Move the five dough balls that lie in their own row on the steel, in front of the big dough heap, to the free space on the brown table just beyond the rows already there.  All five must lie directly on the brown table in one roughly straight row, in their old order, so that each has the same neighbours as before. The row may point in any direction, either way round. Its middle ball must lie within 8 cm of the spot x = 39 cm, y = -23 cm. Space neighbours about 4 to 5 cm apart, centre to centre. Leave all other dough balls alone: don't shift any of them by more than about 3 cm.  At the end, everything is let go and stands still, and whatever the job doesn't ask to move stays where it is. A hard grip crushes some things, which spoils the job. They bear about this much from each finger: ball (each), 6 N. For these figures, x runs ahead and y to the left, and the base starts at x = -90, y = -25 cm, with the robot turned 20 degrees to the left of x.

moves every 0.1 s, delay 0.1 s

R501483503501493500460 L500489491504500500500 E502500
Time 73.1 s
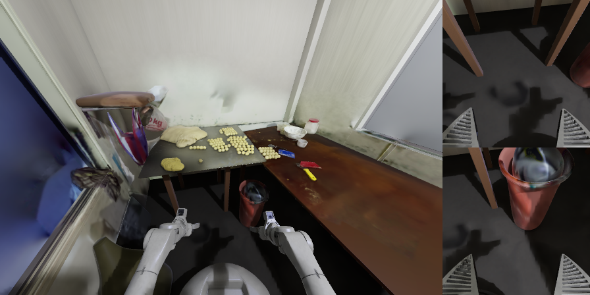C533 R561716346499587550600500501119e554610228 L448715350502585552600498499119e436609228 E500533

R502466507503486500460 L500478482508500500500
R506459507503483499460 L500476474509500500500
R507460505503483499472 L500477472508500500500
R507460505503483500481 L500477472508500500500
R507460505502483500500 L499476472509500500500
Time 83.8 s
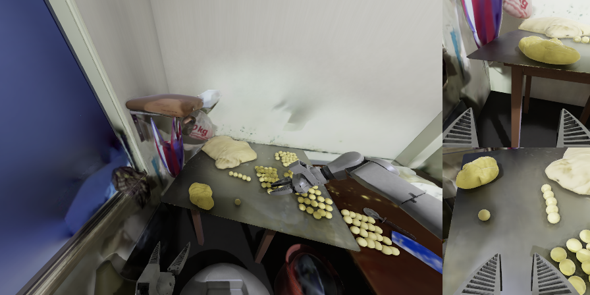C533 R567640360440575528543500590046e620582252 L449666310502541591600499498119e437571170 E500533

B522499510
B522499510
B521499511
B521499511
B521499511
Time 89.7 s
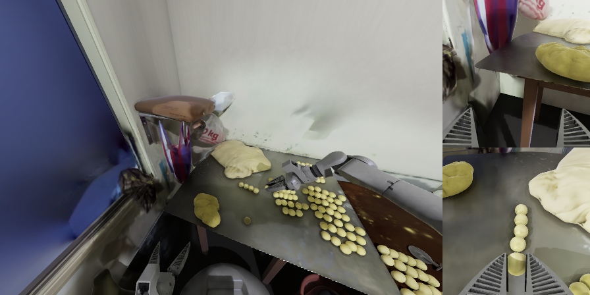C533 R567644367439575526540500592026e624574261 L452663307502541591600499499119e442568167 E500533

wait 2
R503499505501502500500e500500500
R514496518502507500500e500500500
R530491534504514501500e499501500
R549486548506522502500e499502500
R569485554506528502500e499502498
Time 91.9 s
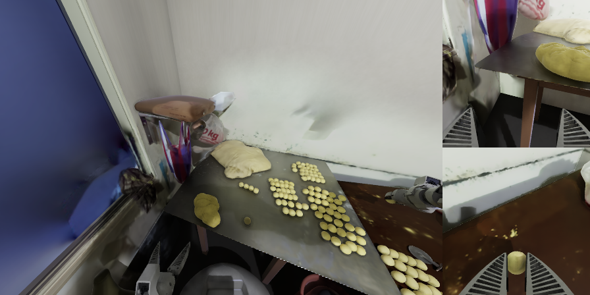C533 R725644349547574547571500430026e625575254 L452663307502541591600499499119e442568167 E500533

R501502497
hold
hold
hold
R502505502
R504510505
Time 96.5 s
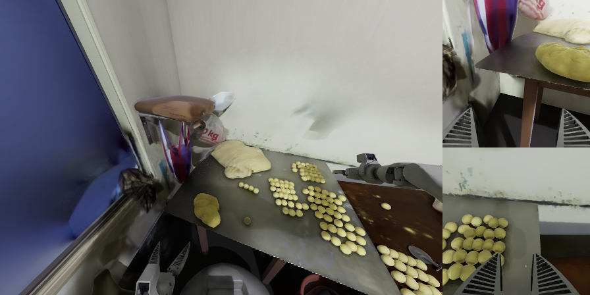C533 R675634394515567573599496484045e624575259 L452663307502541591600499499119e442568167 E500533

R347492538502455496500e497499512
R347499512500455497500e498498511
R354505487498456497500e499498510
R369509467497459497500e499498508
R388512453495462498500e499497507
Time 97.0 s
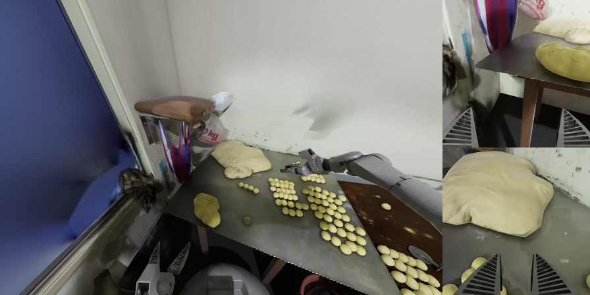C533 R596639398460569560580494560045e623575264 L452663307502541591600499499119e442568167 E500533

R411513447495467498500e500497507
R436508452496473498500e500497505
R456507460497480498500e500498503
R477502477499489499500e501498502
R492500492500495499500e500499501
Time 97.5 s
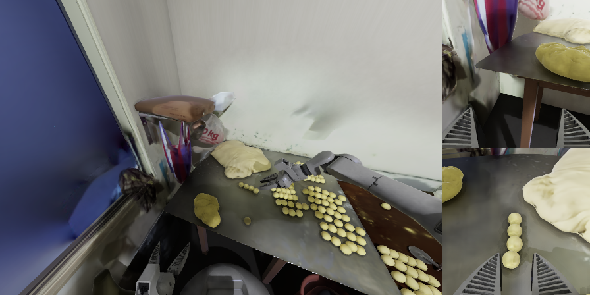C533 R559646373440575528542500591045e622575266 L452663307502541591600499499119e442568167 E500533

hold
hold
hold
hold
R498506502
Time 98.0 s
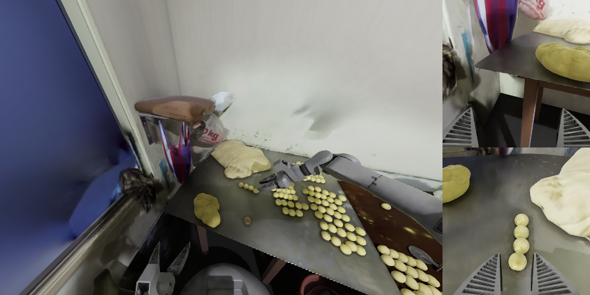C533 R558646371439575526539500592045e622575266 L452663307502541591600499499119e442568167 E500533

R496511503
R494513504
R494512505
R495509504
R496509503
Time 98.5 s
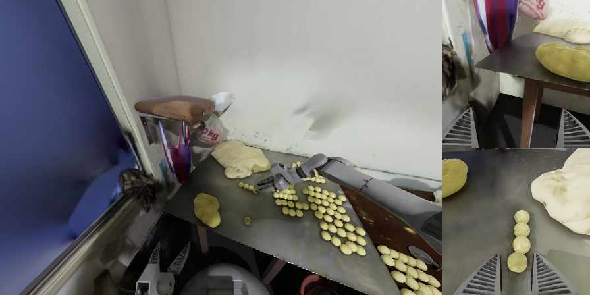C533 R556651372440575526539500592045e620577267 L452663307502541591600499499119e442568167 E500533

R497512503
R497510503
R498508502
R499507502
R499506501500501500490
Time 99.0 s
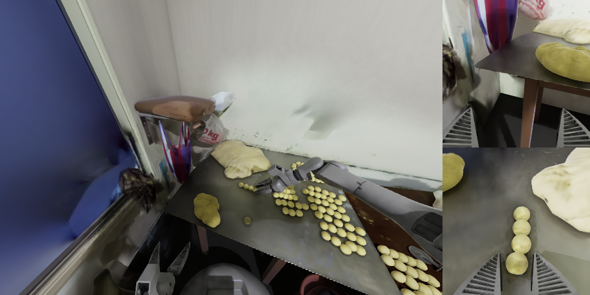C533 R555656373439575526539500592045e618579268 L452663307502541591600499499119e442568167 E500533

R499504501500501500490
R500503499500500500487
R501503499499500500492
R501503498
R501502498
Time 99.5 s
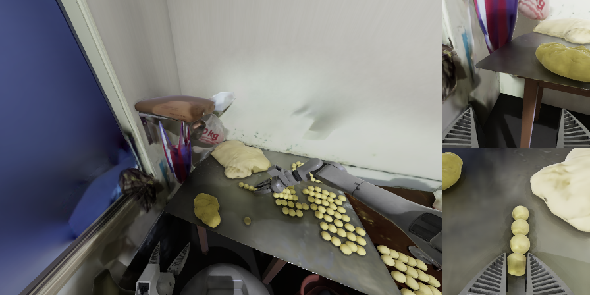C533 R554657374439575526539499592027e617580268 L452663307502541591600499499119e442568167 E500533

R501502498
R501502498
R502495498
R503489498
R514469495
R523453491
R519472492
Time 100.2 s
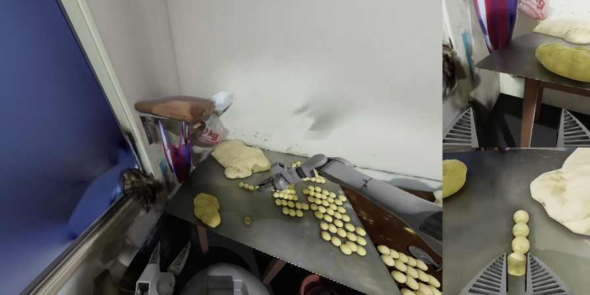C533 R558648372439575526539500592027e620577267 L452663307502541591600499499119e442568167 E500533

R508494495
R499500498
R498499500
R498498500
R498498500
hold
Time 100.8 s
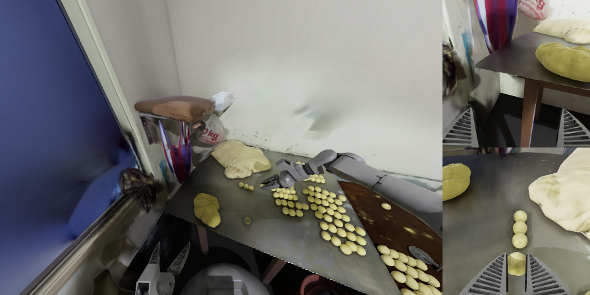C533 R561644371440576526539500592027e624573265 L452663307502541591600499499119e442568167 E500533

hold
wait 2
R502499504501501501500e500501499
R508496514502506502500e500502498
R518492527504512502500e499503496
R529490537505517503500e499505495
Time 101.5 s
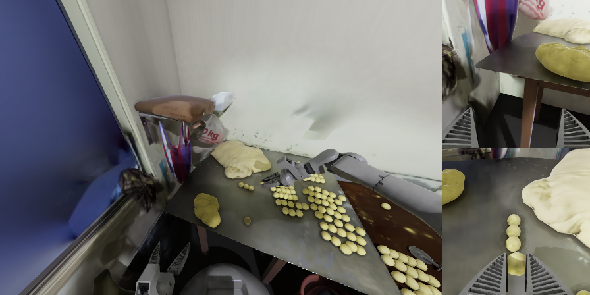C533 R563642375440573532545498589027e624573265 L452663307502541591600499499119e442568167 E500533

R542490542505522504500e498506493
R559489545505527504500e498507491
R576491541504531505500e498508489
R592495532503534505500e498508487
R607500519502537504500e499508484
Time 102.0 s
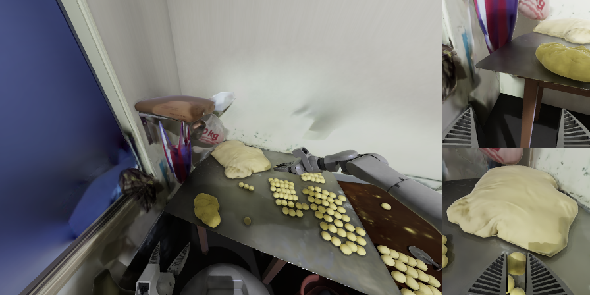C533 R593632400458564564581495559027e623576261 L452663307502541591600499499119e442568167 E500533

R618507503500538504500e499507483
R625515483498538504500e499507482
R628519464496538504500e500506481
R624526444494537504500e501504480
R616529429493536504500e501503479
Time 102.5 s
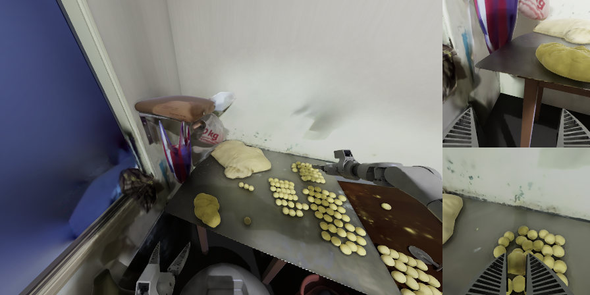C533 R658631397505561579600501493027e623579253 L452663307502541591600499499119e442568167 E500533

R604530418492533504500e501502479
R589529412491530503500e501501480
R574526413491526503500e501500482
R558523419492522503500e501500484
R543519430493518503500e501500486
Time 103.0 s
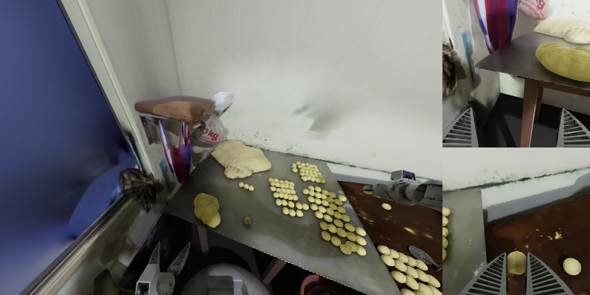C533 R707641358540571558581502441027e624579244 L452663307502541591600499499119e442568167 E500533

R529514447495513502500e501499489
R516509468497507501500e500500493
R506506486498503501500e500500497
R502503495
hold
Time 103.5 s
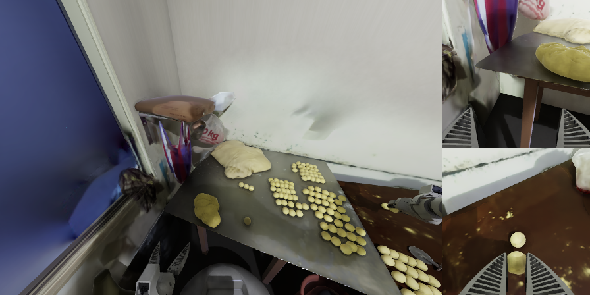C533 R718645339547575546570500429027e625579240 L452663307502541591600499499119e442568167 E500533

hold
hold
R502506501
R504510504
R507509507
R508508508
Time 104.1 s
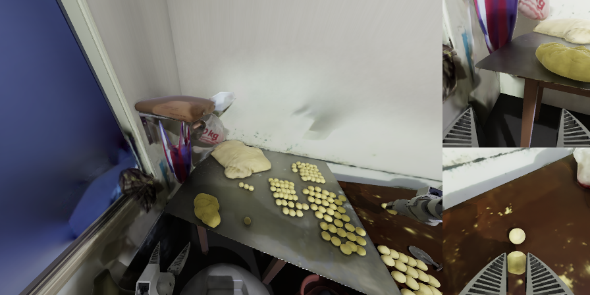C533 R719649339546576545570500429027e624579241 L452663307502541591600499499119e442568167 E500533

R508508508
R506504506
R505505505
R505509505
R505507505
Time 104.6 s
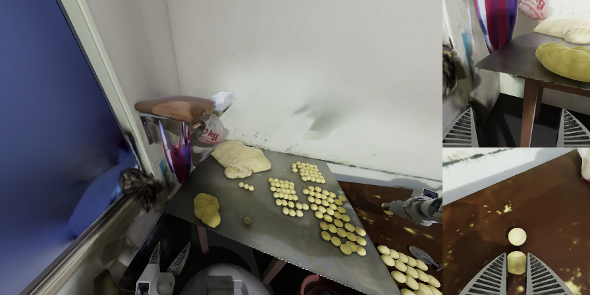C533 R721655341546576545570500429027e624579245 L452663307502541591600499499119e442568167 E500533

R504504504
R503504503
R502504502
R501502502
R500502501500500499520
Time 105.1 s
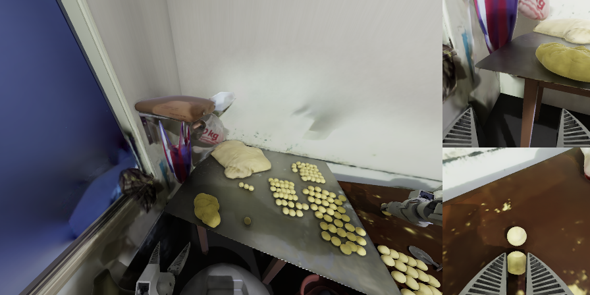C533 R722658342547576546570500428027e623579247 L452663307502541591600499499119e442568167 E500533

R500501501500500499520
R501500501500500500511
hold
R501498501
hold
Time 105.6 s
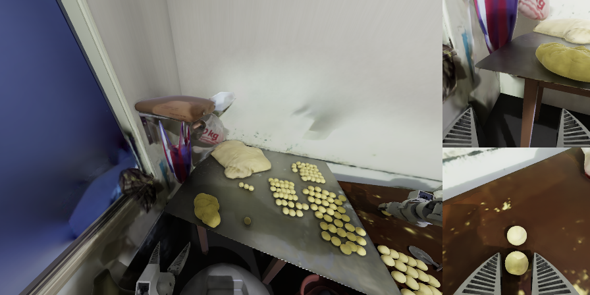C533 R722658342547576546570500428045e623580247 L452663307502541591600499499119e442568167 E500533

hold
R499489498
R497478496
R490463491
R485453486
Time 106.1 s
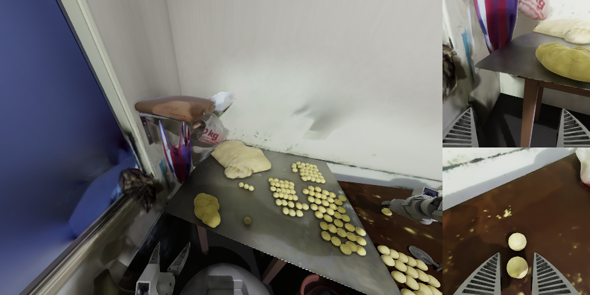C533 R721650342548575546569501428045e624579245 L452663307502541591600499499119e442568167 E500533

R488476489
R493500494
R497504498
R498502499
R498502499
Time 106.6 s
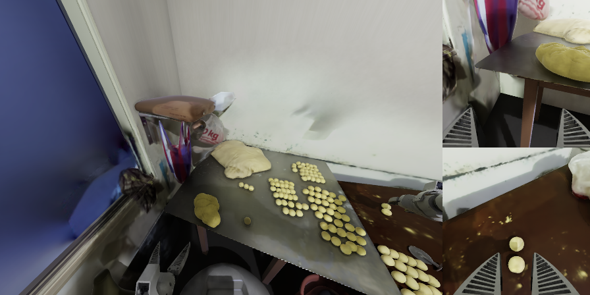C533 R719641339547575546570500428045e626577240 L452663307502541591600499499119e442568167 E500533

R498502500
hold
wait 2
R496500504501498500500e499501498
R488501518502495499500e498503501
R477501535503491499500e497504506
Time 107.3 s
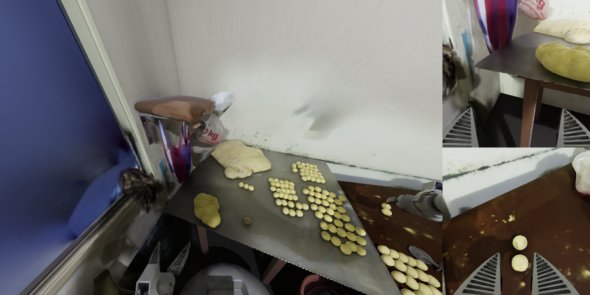C533 R716642341546575547571500430045e625578240 L452663307502541591600499499119e442568167 E500533

R463497555505486499500e496504512
R450492570506481498500e496505516
R434489580507476498500e495505519
R418486584508473498500e494505521
R403483583508470498500e493505522
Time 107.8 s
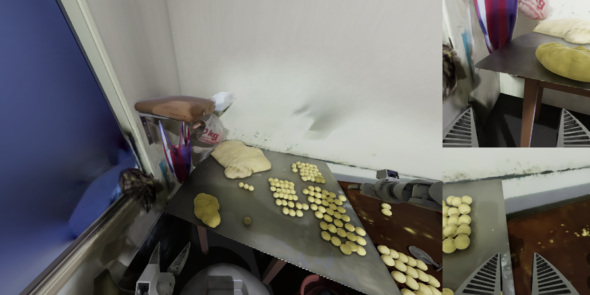C533 R688644370527571565591503458045e623580246 L452663307502541591600499499119e442568167 E500533

R389482578508466498500e493503524
R378480567507464498500e494502525
R371480552506462498500e494500525
R368482535505461498500e494499525
R373485516503462497500e494498523
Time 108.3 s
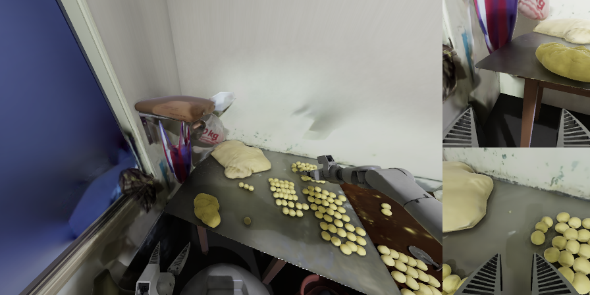C533 R624642399481566573597503522045e619582257 L452663307502541591600499499119e442568167 E500533

R382489499502463496500e495497522
R394493484501464496500e496496520
R410496473499466495500e497495519
R428499468498470495500e497494518
R445499469498474495500e498495515
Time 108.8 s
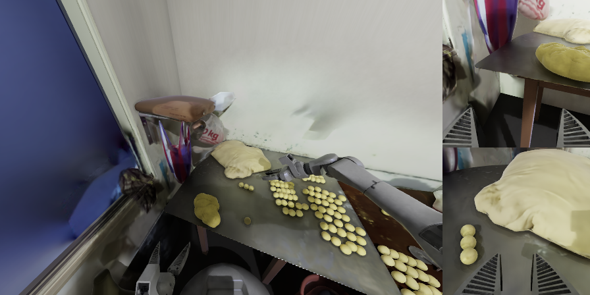C533 R567644388445570545564500577045e617582266 L452663307502541591600499499119e442568167 E500533

R461500472499479495500e498495512
R475499479499485497500e499496508
R487499488500491498500e500497505
R497497499501497499500e500498503
R500497502
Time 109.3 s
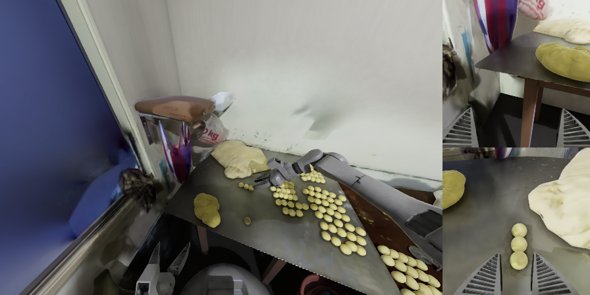C533 R551646376439575526540501592045e616580270 L452663307502541591600499499119e442568167 E500533

R500498502
R501498502
R501498502
R500498501
hold
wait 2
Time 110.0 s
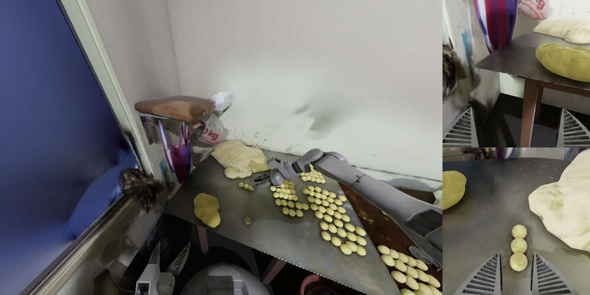C533 R551646376439575526539500592045e616580271 L452663307502541591600499499119e442568167 E500533

hold
R498505502
R496510504
R493513504
R492512505
R494508504
R495509503
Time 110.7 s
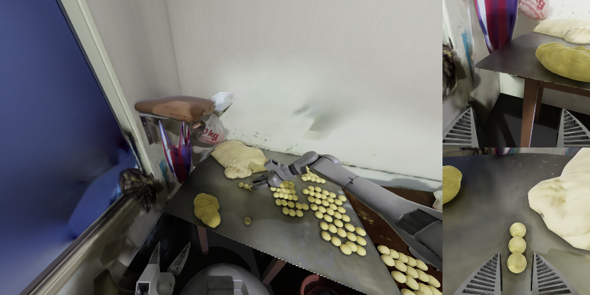C533 R549651377439575526539500592045e613582272 L452663307502541591600499499119e442568167 E500533

R495513502
R495511501
R497508501
R498508501
R498507500500500500490
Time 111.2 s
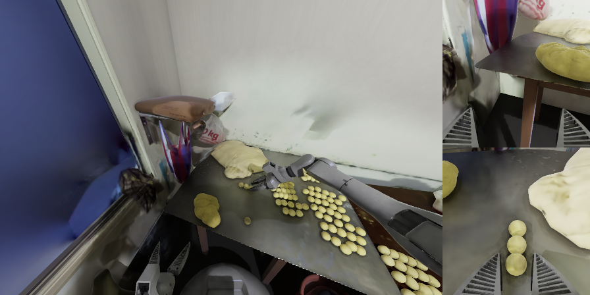C533 R548655378439575526539500592045e611584273 L452663307502541591600499499119e442568167 E500533

R498504500500500500490
R499503500500500500486
R499502500500500500492
hold
hold
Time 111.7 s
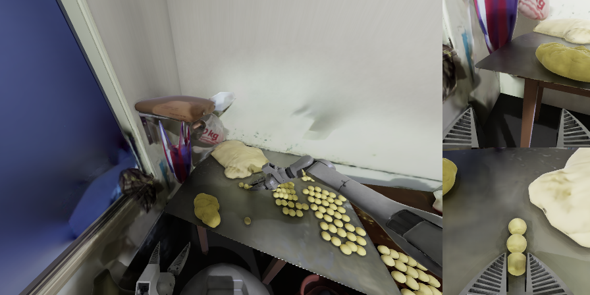C533 R548657378439575526539500592026e611584273 L452663307502541591600499499119e442568167 E500533

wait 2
R501494499
R503487498
R514469494
R524456489
R519474490
